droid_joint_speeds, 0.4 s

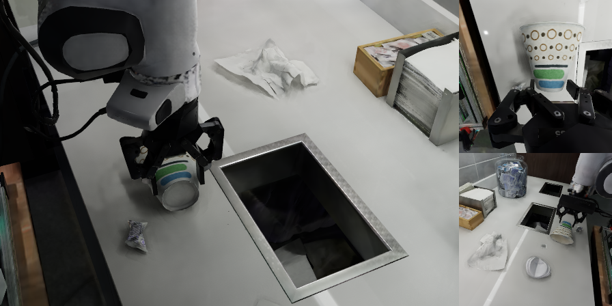R joints -20 -21 24 -167 13 148 85, 338 1 50, 1 -1 -100, 100 -7 1, 67. Camera 194 -568 653, 27 68 -68, 93 -37 0

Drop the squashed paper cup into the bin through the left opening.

[-0.01, 0.07, 0.03, -0.01, -0.01, 0.08, 0.03, 0.24]
